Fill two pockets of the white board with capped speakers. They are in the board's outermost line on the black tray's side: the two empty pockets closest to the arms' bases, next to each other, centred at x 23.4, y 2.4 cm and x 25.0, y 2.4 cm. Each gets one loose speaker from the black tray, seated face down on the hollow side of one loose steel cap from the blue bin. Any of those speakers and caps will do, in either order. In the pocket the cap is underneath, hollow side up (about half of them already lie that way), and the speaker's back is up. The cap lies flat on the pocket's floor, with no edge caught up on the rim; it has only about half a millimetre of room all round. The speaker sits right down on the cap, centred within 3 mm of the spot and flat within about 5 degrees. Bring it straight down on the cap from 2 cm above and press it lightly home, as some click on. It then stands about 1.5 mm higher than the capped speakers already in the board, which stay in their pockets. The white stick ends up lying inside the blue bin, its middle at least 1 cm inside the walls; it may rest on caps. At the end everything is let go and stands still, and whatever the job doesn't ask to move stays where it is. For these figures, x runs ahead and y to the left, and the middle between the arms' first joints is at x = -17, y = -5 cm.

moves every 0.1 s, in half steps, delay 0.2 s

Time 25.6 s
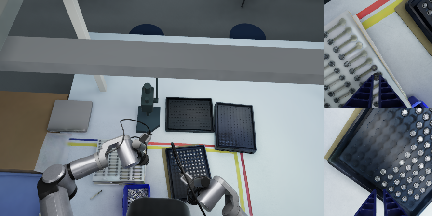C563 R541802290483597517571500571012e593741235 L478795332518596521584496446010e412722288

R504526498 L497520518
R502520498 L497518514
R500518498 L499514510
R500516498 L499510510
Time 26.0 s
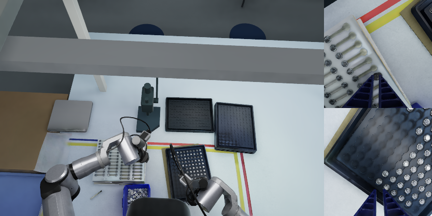C563 R541806291483597517570500571012e594740236 L478798335518596521584496447010e414723289

R500508498 L498510506
L500512502
Re508490505 L500516500
Re510490505 L498514498
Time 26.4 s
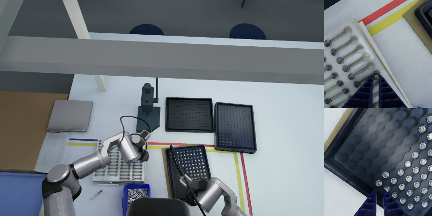C563 R541808290484597517570500571012e594740235 L478800337518596521584496447010e415724289

L496508498
L498504498
L498504498
L498504498
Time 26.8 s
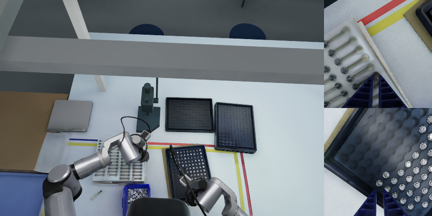C563 R541808290483597517570500571012e595740236 L478802337518596521584496447010e415724288

hold
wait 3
R500510500 L500504500
R500516500 L500504500
R500516498 L500506500
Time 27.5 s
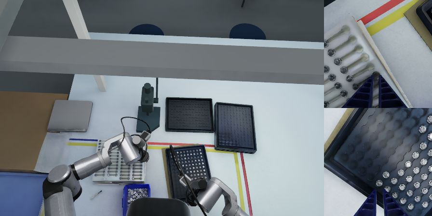C563 R541808291483597517570500571012e595740236 L478802337518596521584496446010e415724288

R498514498 L500504500
R498510498
R498508498
R498510500
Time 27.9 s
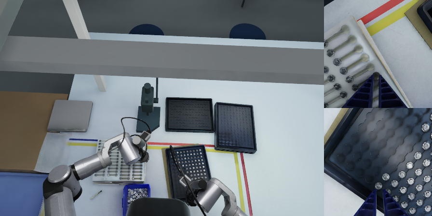C563 R541811290484597517570500571012e594740235 L478803337518596521584496446010e415725288

R498508500
R498506500
R498506500
R498506498
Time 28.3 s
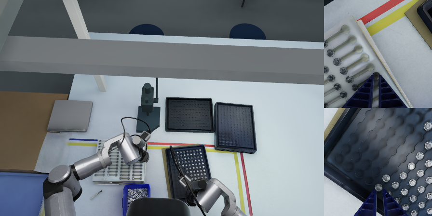C563 R541813291484597517570500571012e594740235 L478803337518596521584496446010e415725288

R498502498
hold
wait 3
R498502498500500502488 L500500500500500500514
R498502498500500502488 L500500500500500500507
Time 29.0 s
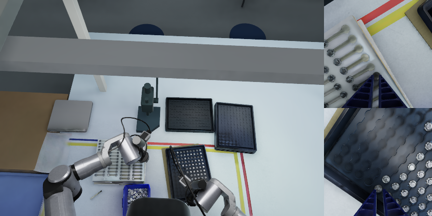C563 R541813291484597517570500571012e594741235 L478803337518596521584496446010e415725288

R500502498500500500495
R500500498500500500495
R500500498500500500495
hold
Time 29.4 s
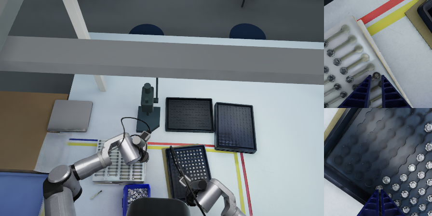C563 R541813291483597517570500571006e594741235 L478803337518596521584496446017e415725288

hold
R500498498 L500498500
R500496498 L500496500
R500484498 L500484500
R502474500 L500474500
R502464504 L502462504
R500460504 L502458502
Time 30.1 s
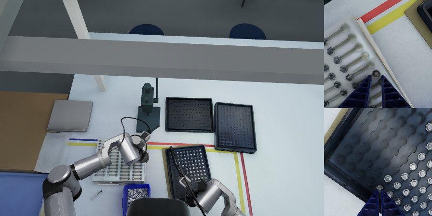C563 R540812290483597516570500571006e594740235 L478802336517596520584496446017e415724288

R500474506 L502472504
R500490506 L500488504
R502496504
R502496502
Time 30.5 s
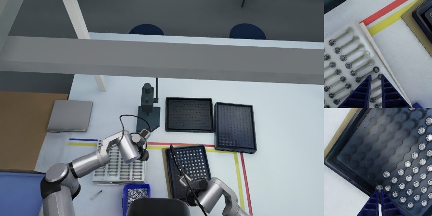C563 R540806290483597517570500571006e595739236 L478796337518596521584496446017e414722289

R502498502
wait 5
L479500482498504502505
L457500463496508504505
R500484500 L444502454496510506500
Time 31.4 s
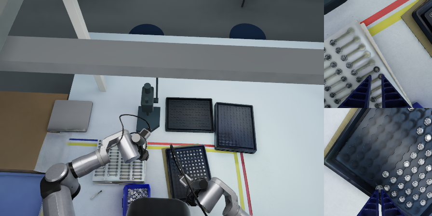C563 R541806290483597517570500571006e595739236 L477795336518596520584496445018e412721288

R500470500 L446502452494512506500
R498462502 L446502450494510506500
R498476502e514480521 L465502466496506502500
R483476513e505484542 L465502466496508502500
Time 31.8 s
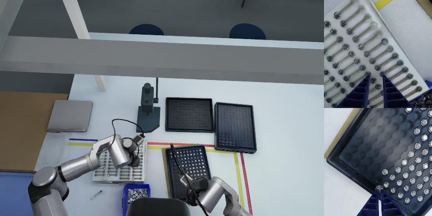C563 R541801290483597517571500571006e596738238 L465795327514598516580499439021e403719285

R467470520 L453500459496510504500
R458464527 L442502452494510506500
R471476516 L465502466494506504500
R465492521e486486555 L465502466496506504500e476500476
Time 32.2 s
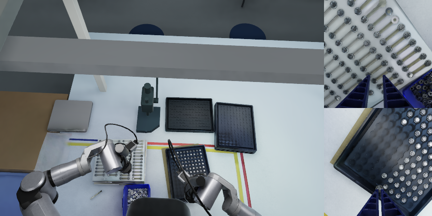C563 R536795294483597517571500571006e595736246 L456795319512598513575499434021e395717280

R450500528e475486570 L453500457496508504500e466494468
R446500536 L440502452494510506500
R463500521 L466500468496506504500
R464500523e471490548 L466500468496506502500
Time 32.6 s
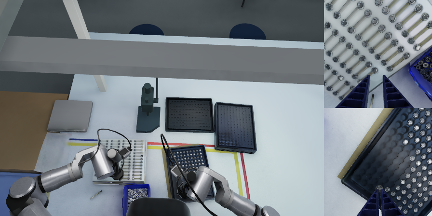C563 R527794300483597518571500571006e590735257 L446795311509599509571500430021e388714275

R452502530498500498495e462486559 L453500457494510504500
R443500536 L442502452494510506500
R464502523 L467502466496506502500
R466502523 L463502467496506504500
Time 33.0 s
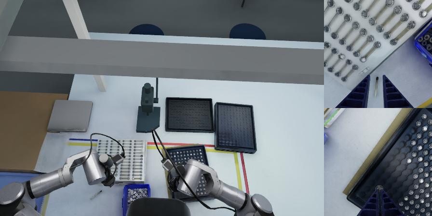C563 R519794305483597517571500571006e584734266 L438794305506600506568500426021e383710270

R452502530e461480547 L453502459494508504500
R442500534e452474554 L444504450494510506500
R466500525 L465502466496506504500
R462502523 L472522470496504502500
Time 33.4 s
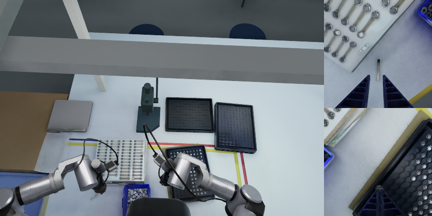C563 R509793312483597517571500571006e575732274 L428794297503600502563500422021e378705264

R448502532 L466542468496504502500
R439500537e439478541 L457550461496504504500
R443500538e439474539 L474548476e496524478
R443500540500500496495 L491548489e503536488
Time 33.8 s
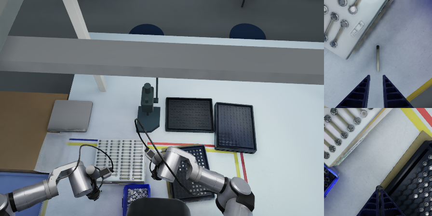C563 R499793318483597517571500571006e565730280 L421800291501600501560500420021e375704260

R443502536 L500546498
R446502534 L498528498
R456502529 L498512494
R462500525 L500504498
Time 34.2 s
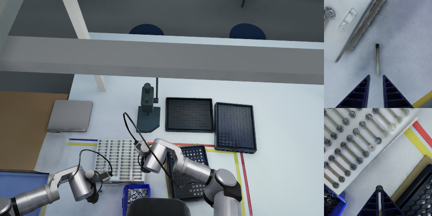C563 R489793324484597517571499571006e554726286 L420808290501600501559500420021e375708258

R469500520 L500504498
R475500516e473476512
R485502509e485478511
R493508509
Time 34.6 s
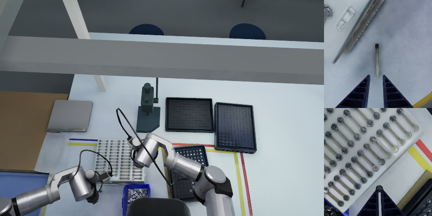C563 R481793330484597516571500571006e545723288 L420808290501600500560500420021e375709257

R492512505
R488510503
R490510503
R492510503
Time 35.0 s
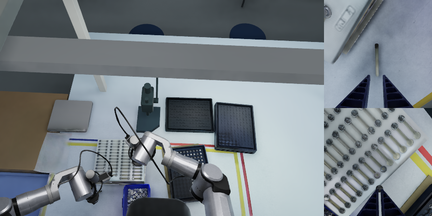C563 R479795331484597517571499571006e542721289 L420809290500600500560500420021e375709257

R492510503e490486507
R490508505e488482507
R498504506
hold
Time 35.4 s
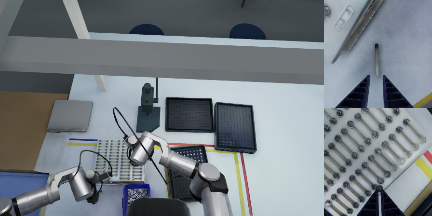C563 R477796332484597517571499571006e540720289 L420809290501600500560500420021e376709257

R498502496
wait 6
R500512500 L500516500
R500522500 L500534500
R502526500 L500538498
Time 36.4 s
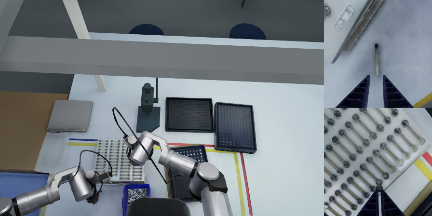C563 R477797332484597517570499571006e539720289 L420810290501600501559500420021e376710257

R502522502 L500534498
R502516500 L500524500
R502512500 L498514498
R502508500e500488506 L498506500
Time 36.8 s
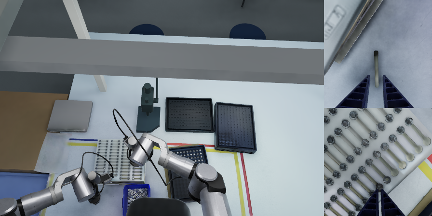C563 R477801332485597517571499571006e539720289 L421817290501600500560500420021e377714257

R500506500e500486506
R502504502 L500500500500500500479
L500500500500500500479
L500500500500500500490
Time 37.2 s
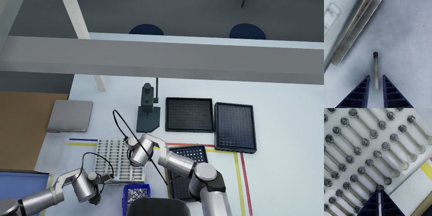C563 R477802332484597517570499571006e539719289 L420817290501600500560500420010e377715257

hold
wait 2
L500492500
L500484500
L500470502
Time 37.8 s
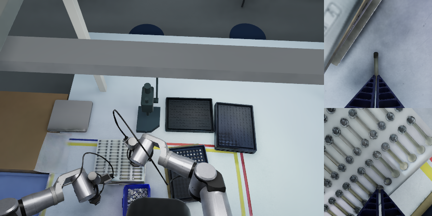C563 R477802332484597517570499571006e539719289 L420817290501600500559500420005e377714257

L502462504
L502464506
L502472504
Re500486506 L500478504
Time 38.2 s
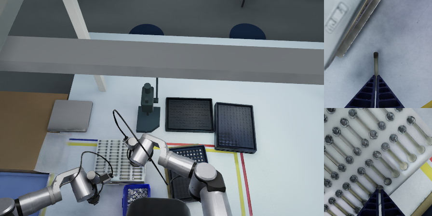C563 R477802332484597517570499571006e539719290 L420811289500600500560500420005e376711257

Re500486506 L500482502
L500482504
L502484504
L500484504
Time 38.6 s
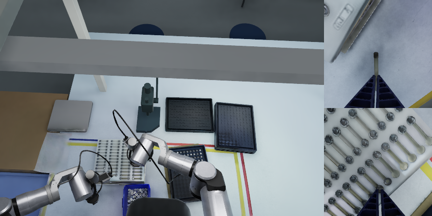C563 R477802332485597517570499571006e539718290 L420808289500600500559500420005e375708257

L500484502
L500488504
L502492504
Re500492504 L502496502
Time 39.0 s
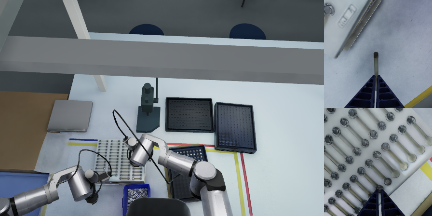C563 R477802332485597517570499571006e539717290 L420806289500600500559500420005e375707257

Re500492504 L500496502
hold
hold
hold
